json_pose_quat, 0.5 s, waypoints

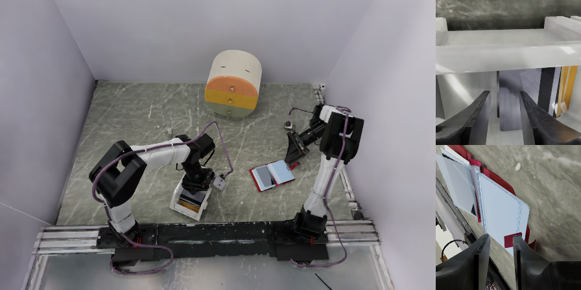R 292 -309 34, -27 74 -61, 21 -58 -79, 24. L 167 69 31, -32 -29 -90, -90 40 19, 25. Camera -175 35 938, 51 -5 -86, -3 -100 4
{"right": {"position": [0.292, -0.309, 0.034], "rotation": [0.433, -0.885, -0.154, 0.076], "gripper": 0.024}, "left": {"position": [0.167, 0.069, 0.031], "rotation": [0.219, 0.547, -0.807, 0.032], "gripper": 0.025}}

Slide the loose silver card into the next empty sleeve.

{"left": {"position": [0.156, 0.074, 0.038], "rotation": [0.224, 0.547, -0.806, 0.031], "gripper": 0.020}}
